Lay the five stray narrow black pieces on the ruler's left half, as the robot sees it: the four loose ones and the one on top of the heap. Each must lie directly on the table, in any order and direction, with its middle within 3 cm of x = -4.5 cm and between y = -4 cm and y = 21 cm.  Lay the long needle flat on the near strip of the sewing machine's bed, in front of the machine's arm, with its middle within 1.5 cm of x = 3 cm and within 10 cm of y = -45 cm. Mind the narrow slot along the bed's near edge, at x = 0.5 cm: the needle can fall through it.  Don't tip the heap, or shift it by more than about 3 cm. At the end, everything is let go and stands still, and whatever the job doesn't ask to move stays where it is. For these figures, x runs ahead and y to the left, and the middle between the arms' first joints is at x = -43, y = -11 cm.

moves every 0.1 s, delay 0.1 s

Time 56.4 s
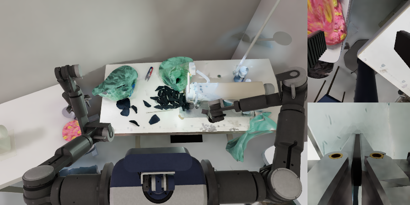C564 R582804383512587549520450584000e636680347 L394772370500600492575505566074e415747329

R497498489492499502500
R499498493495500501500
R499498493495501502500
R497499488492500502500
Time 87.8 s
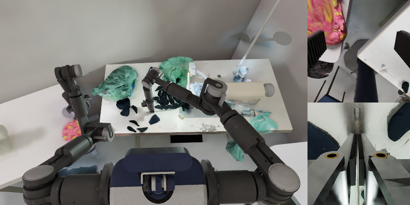C564 R492804382506600499490501599002e558704346 L394772370500600492575505566074e415747329

R500485501e505499503
R500488502e505501502
R498495500
hold
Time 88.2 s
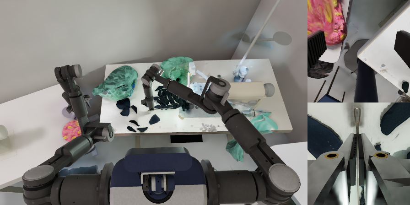C564 R492798383506600500490501599002e559703347 L394772370500600492575505566074e415747329

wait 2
R501499501e504500502
R505498502502502500500e510500504
R511497503503503500500e519500507
R518495504504504500500e526500509
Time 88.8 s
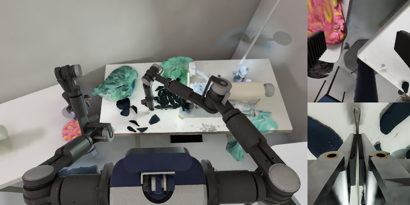C564 R493797383505600501492499600002e561703348 L394772370500600492575505566074e415747329

R524495504504505500500e533500510
R530495502504505500500e538498511
R536495498505507500500e543497510
R541496493505507499500e546497508
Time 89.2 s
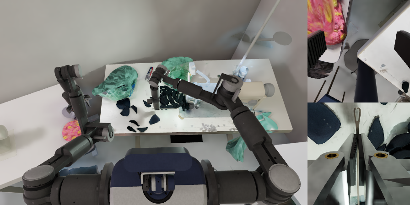C564 R502795383505600507501493600002e575703352 L394772370500600492575505566074e415747329

R544497488504507499500e547496506
R547498482503507499500e549495504
R549499477503506499500e550494501
R549499474502506499500e548494499
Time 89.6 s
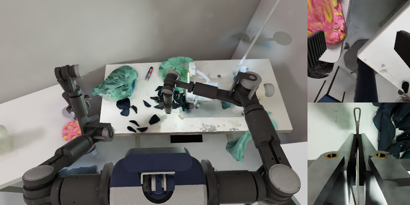C564 R520794376507599512512487599002e594701354 L394772370500600492575505566074e415747329

R548499471501506499500e545494496
R544499470501506500500e541494495
R539500472501505500500e536494494
R533500476500504499500e528495494
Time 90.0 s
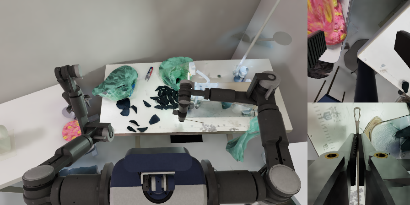C564 R539794364508599513521485597002e612699354 L394772370500600492575505566074e415747329

R525499481500503499500e520497495
R514499489e512498497
R506500496e505499499
hold
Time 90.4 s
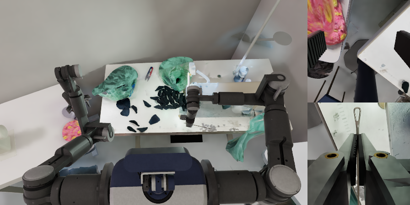C564 R548793357509599513524485596002e620697352 L394772370500600492575505566074e415747329

hold
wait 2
R516505513504496500500e517495495
R552513537512485500500e553485482
R579515543516478498500e577477467
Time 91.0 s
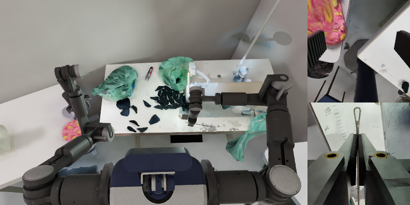C564 R553795362507598519517480597002e625696350 L394772370500600492575505566074e415747329

R569509526512483497500e563480468
R535503507505494498500e529491483
R510500500
hold
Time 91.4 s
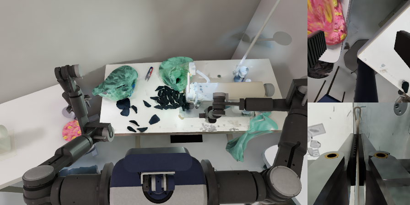C564 R574799371505594533497467594002e646690341 L394772370500600492575505566074e415747329

hold
hold
R500504505
R500508509
R501510509
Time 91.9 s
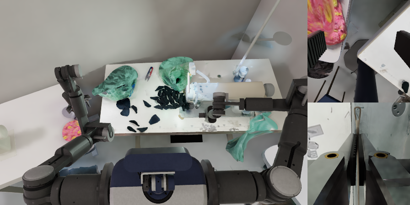C564 R574800373505594534497466594002e646690341 L394772370500600492575505566074e415747329

R501509508
R501507507e495494504
R500506504e494492504
R501505503
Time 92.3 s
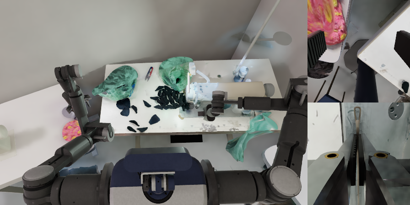C564 R573803376504594534497466594002e644690342 L394772370500600492575505566074e415747329

R500503501500500500513
R500501500500500500513
R500500500500500500510
hold
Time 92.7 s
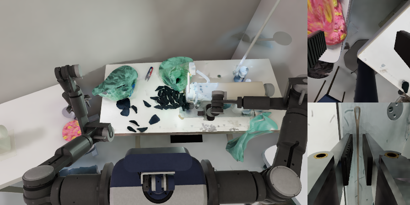C564 R573804377504594534497466594012e644690343 L394772370500600492575505566074e415747329

hold
hold
hold
R500495498
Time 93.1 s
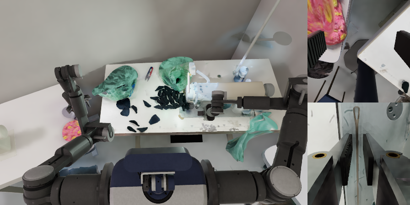C564 R573804377504594534497466594013e644689343 L394772370500600492575505566074e415747329

R500490496
R499489493500500500524
R499490491500500500524e497484502
R499490491500500500515e497482502
R500489492
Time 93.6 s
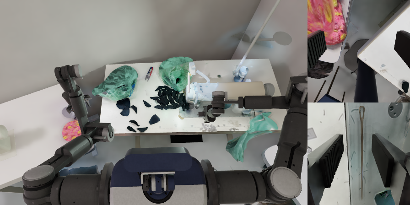C564 R574800374504594534498466594035e644686343 L394772370500600492575505566074e415747329

R499494495
hold
hold
hold
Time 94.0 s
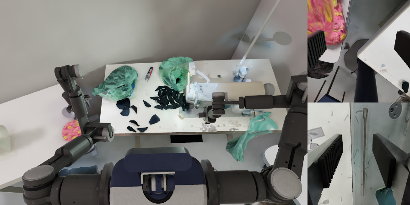C564 R573798372504594534498466594035e644683343 L394772370500600492575505566074e415747329

R501497496498501500500e504502498
R501490486493502501500e511507493
R500481476488502503500e519512487
R500475471485501504500e523514484
R500474474487500505500e520512484
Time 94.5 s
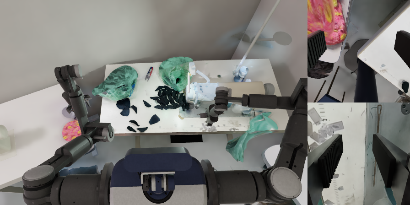C564 R574792364504598521499479598035e648686340 L394772370500600492575505566074e415747329

R500481484492500504500e514508489
R501493495497501501500e505504495
hold
hold
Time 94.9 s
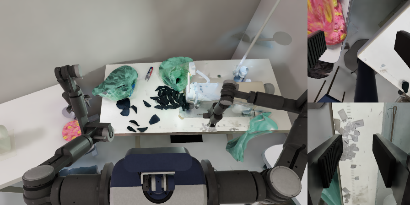C564 R575786358501599510499490599035e653689336 L394772370500600492575505566074e415747329

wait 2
L501500502e500500500
L505499509501500501500e501498502
L511498517503501501500e502497503
L518496525504502501500e502495504
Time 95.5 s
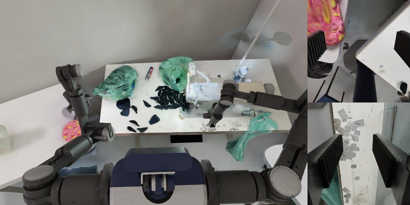C564 R575786358501599510499490599035e653689336 L395772372499600493575505566074e415747329

L525495531505502502500e503493506
L533495535505502502500e504491507
L541495537505502501500e505489508
L548495537506503500500e506488509
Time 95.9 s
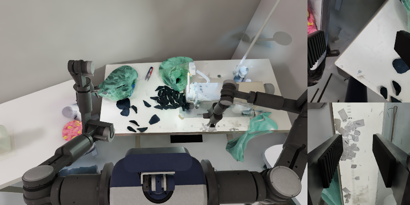C564 R575786358501599510499490599035e653689336 L407771386497600500576502565074e417744332

L556496535506502499500e507488509
L563497530505501499500e507486510
L568499524504501499500e508485510
L571502517503499498500e509484510
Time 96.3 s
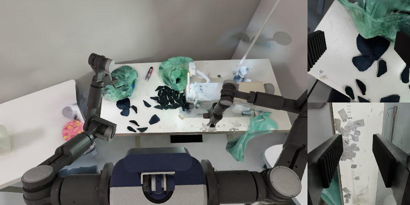C564 R575786358501599510499490599035e653689336 L432770401499600509576495565074e419739336

L572506510501498497500e509483509
L570510503500497497500e510483509
L566513496499495498500e510483508
L561516490497493498500e510482508
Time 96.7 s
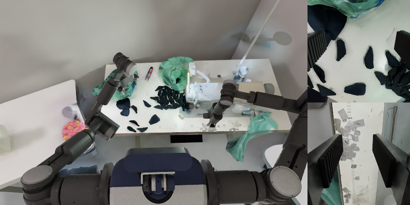C564 R575786358501599510499490599035e653689336 L464774405504599510572490569074e423732340

L554518486496492498500e510483507
L547520483496491499500e510484506
L540521482496489500500e510484505
L534521483496489501500e510485504
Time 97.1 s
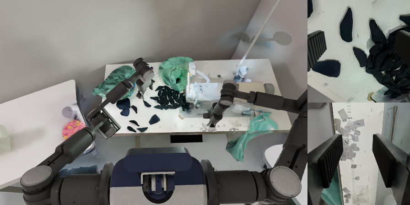C564 R575786358501599510499490599035e653689336 L487782399507600505560492580074e427725342

L527520484496489501500e510486504
L521518486497488501500e508488503
L515517489497489501500e507490502
L511514491497490501500e506491502
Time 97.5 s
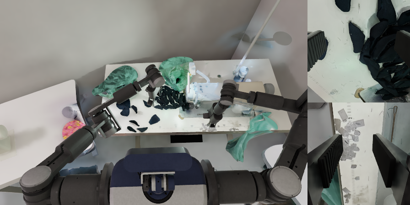C564 R575786358501599510499490599035e653689336 L499791393506600500544498590074e431720344

L508511493498492501500e505492501
L505508496499495501500e503495501
L502505498500497501500e502497501
Le500499500
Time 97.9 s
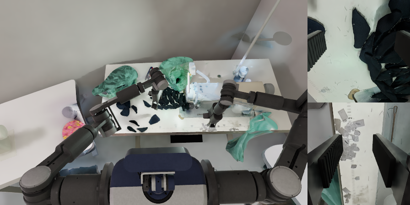C564 R575786358501599510499490599035e653689336 L502795390505600497534501594074e433717344

hold
hold
hold
hold
L499504497500499500474
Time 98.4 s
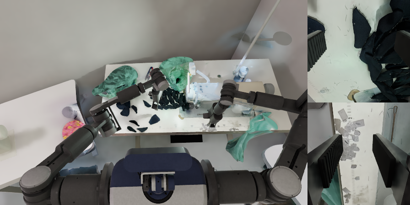C564 R575786358501599510499490599035e653689336 L502796390504600498534501594074e433717344

L499509493500499500474
L498512491500500500482
L498510492e500518492
L498510492e502520491
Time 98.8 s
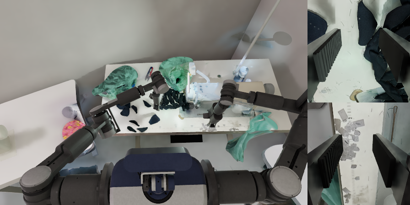C564 R575786358501599510499490599035e653689336 L503798387505600499533500594045e432720343

L502512488
L500512489
L499509493
L500508496
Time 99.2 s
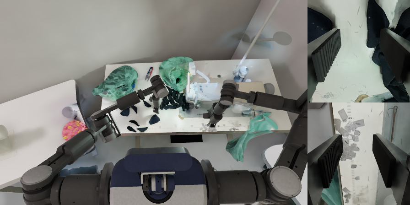C564 R575786358501599510499490599035e653689336 L503802384506600498533500594046e432726341

L499509499e504510493
L500507500499500500496e506508493
L503505498
L500502499500500500492
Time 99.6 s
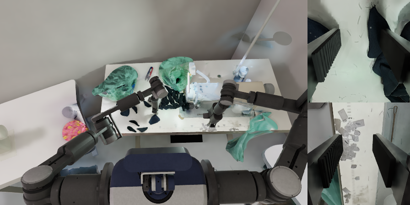C564 R575786358501599510499490599035e653689336 L502805385505600498532500595045e432729339

L498501498500501500493
L497501497500501500491
L497501498500500500494
L497501498499500500490
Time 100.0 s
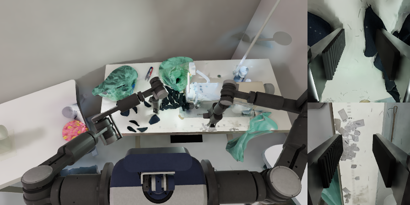C564 R575786358501599510499490599035e653689336 L503804384506600499534499594034e432730339

L497501497499500500494
L498496498
L499491499
L500489504500500500523
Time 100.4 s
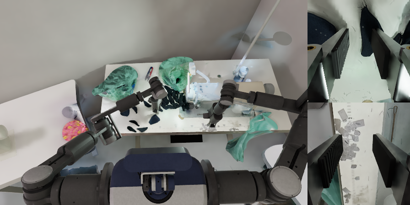C564 R575786358501599510499490599035e653689336 L502803383505600498534500594027e431730339

L501488508500500500523
L501488509500500500516
L500488509
L501490507
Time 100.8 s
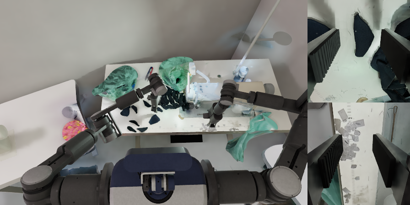C564 R575786358501599510499490599035e653689336 L500800386505600498534501594047e432727341

L501495504
L501498501
hold
hold
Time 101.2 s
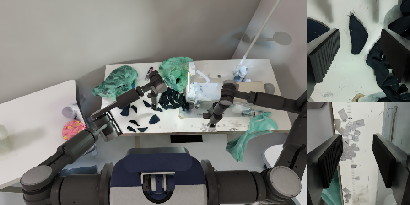C564 R575786358501599510499490599035e653689336 L500798387505600498534501594047e432725341

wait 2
L501506498500493500490
L503512497500487500490
L502509496500493500493
L501508497500494500500
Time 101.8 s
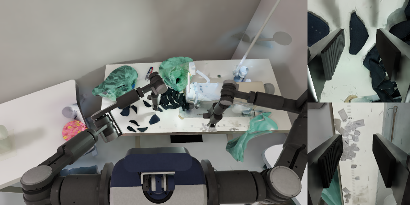C564 R575786358501599510499490599035e653689336 L501799387505600498523501597037e433726341

L502511497500489500500
L502509496500492500500
L502508497
L501509499
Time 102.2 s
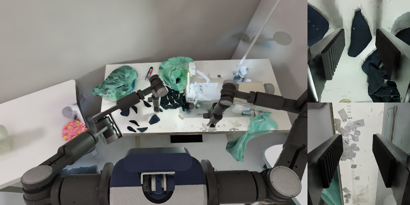C564 R575786358501599510499490599035e653689336 L502803386505600499512500599037e433728339

L500507499
L500505499
L500503499500500500496
hold
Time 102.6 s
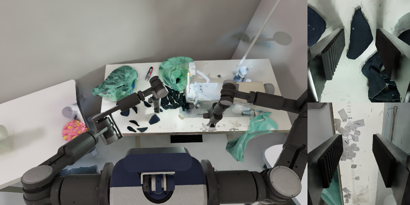C564 R575786358501599510499490599035e653689336 L502805386505600499512500599037e433729339

L500501499499500500494
L500502500
L500501501500500500495
hold
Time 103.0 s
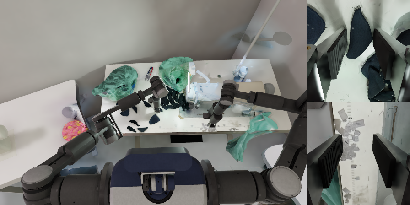C564 R575786358501599510499490599035e653689336 L502805386505600499512500599031e433728339

L500501499500500500495
L500501499500500500495
L500502499500500500504
L500502499
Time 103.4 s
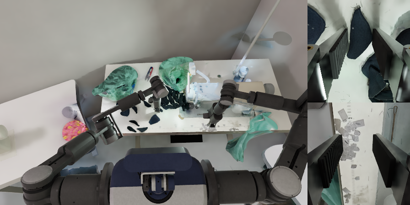C564 R575786358501599510499490599035e653689336 L502805386505600499512500599029e433728339

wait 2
L501499499
L501498499
L500493499
L499488500
L500487500
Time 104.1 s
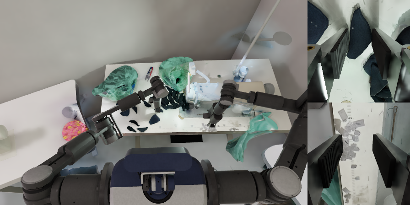C564 R575786358501599510499490599035e653689336 L503804385505600499513501599027e433728339

L500486501
L500488501
L500494501
hold
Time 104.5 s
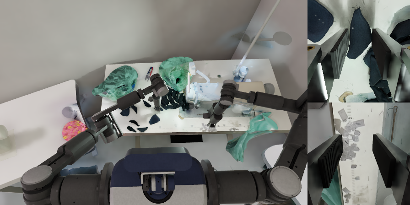C564 R575786358501599510499490599035e653689336 L503799385505600499513500599027e433727340

hold
hold
L499499500e499504499
L494494499500504499500e497512495
L486489499501507497500e494523489
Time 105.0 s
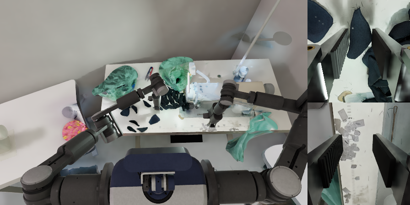C564 R575786358501599510499490599035e653689336 L502797386505600499514500599027e433728339

L474486502501506496500e491533483
L457487502501505496500e491539477
L436491501500501496500e490543471
L416500493498496498500e490544466
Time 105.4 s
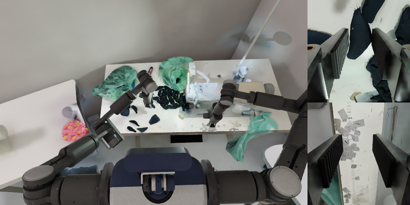C564 R575786358501599510499490599035e653689336 L487790387509600502524496597027e430740332

L402509480496491500500e491542462
L396516464493488501500e492538461
L402520449490486502500e494532462
L417519442490486502500e495526466
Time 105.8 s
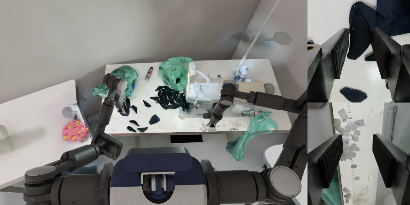C564 R575786358501599510499490599035e653689336 L445793376508600496513503599027e426756318

L440515447491489501500e496519472
L466510465494493500500e498511483
L488504486498497500500e500504493
L497501495
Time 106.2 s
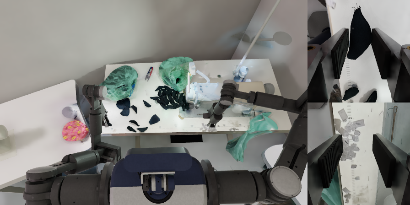C564 R575786358501599510499490599035e653689336 L423798359508599486500514599027e425763308

L499501498
L499501498
L499501498
L499501498
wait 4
L500504500
L500509500
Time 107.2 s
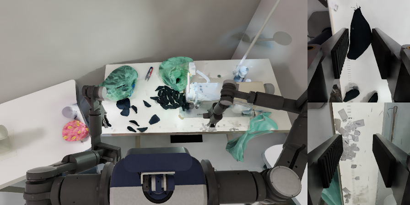C564 R575786358501599510499490599035e653689336 L423799358508599486499514599027e425764307

L500510499
L500509499e483506497
L500505500e479506500
L496505500
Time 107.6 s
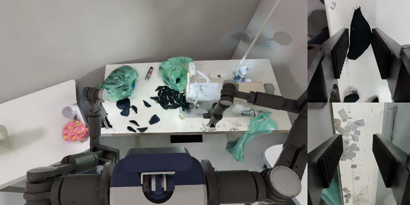C564 R575786358501599510499490599035e653689336 L423802358508599486499514599027e422766306

L498506500
L499503499500500500514
L500501499500499500511e493501501
L500500500500499500508e493501501
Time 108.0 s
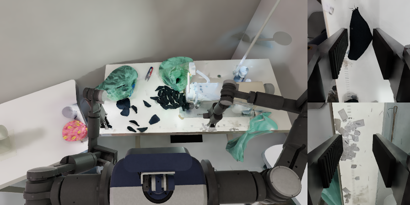C564 R575786358501599510499490599035e653689336 L422804358508599486498514599033e419767305

hold
hold
hold
L500495500
L500489500
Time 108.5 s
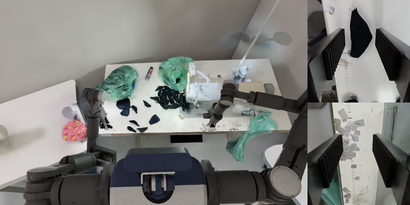C564 R575786358501599510499490599035e653689336 L422804357508599486498514599036e418767305

L500486501500500500513
L501485502500500500513e491496510
L501490502500500500509e487498508
L497496502
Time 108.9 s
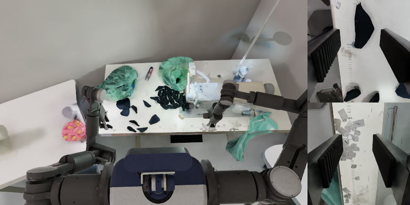C564 R575786358501599510499490599035e653689336 L423799357508599485498515599047e417766308

L498499501
hold
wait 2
L506499506501504499500e501498503
L523498520503515499500e505492511
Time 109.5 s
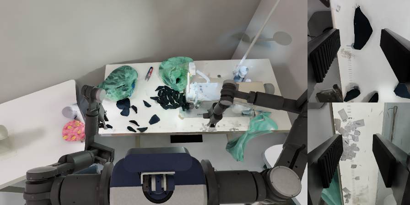C564 R575786358501599510499490599035e653689336 L423798358508599486499514599047e415765310

L544497536505526499500e510485521
L559495544507534499500e514478527
L567493544508539499500e517474530
L566494539507539501500e517471529
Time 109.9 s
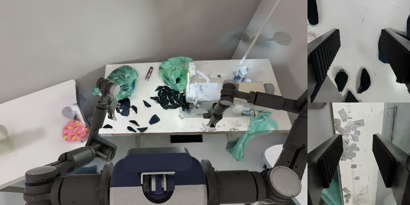C564 R575786358501599510499490599035e653689336 L441797374505600492541506591047e419758318

L558495532506534502500e516471526
L544496524505526502500e513476520
L525497514503516502500e508485512
L509498505501506502500e503494505
